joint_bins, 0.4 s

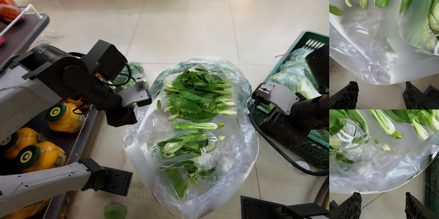R joints 18 73 73 -76 -10 -36, 223 -197 320, 16 23 -96, 82 -58 0, 46. L joints -22 73 69 -76 8 34, 206 190 300, 10 -19 -98, -85 -53 2, 48. Camera 50 7 690, 44 18 -88, 18 -98 -11

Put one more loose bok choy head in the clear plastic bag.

128 128 128 128 128 128 127 165 130 136 123 137 163 132
